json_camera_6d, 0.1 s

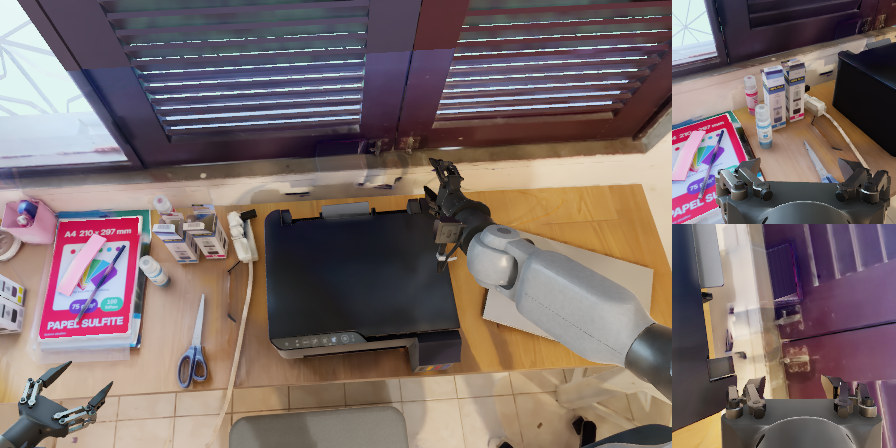R 196 -105 1097, -22 -51 83, 9 -86 -50, 66. L -439 267 929, 33 -45 83, 91 37 -17, 89. Camera 1203, 0 -41 -91
{"right": {"position": [0.196, -0.105, 1.097], "rotation": [-0.972, 0.038, -0.234, 0.088, -0.859, -0.505], "gripper": 0.066}, "left": {"position": [-0.439, 0.267, 0.929], "rotation": [0.231, -0.816, -0.531, 0.914, 0.369, -0.170], "gripper": 0.089}}

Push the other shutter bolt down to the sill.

{"right": {"position": [0.208, -0.047, 1.052], "rotation": [-0.913, -0.152, -0.379, 0.329, -0.823, -0.462], "gripper": 0.089}, "left": {"position": [-0.439, 0.267, 0.929], "rotation": [0.230, -0.815, -0.531, 0.914, 0.369, -0.170], "gripper": 0.089}}
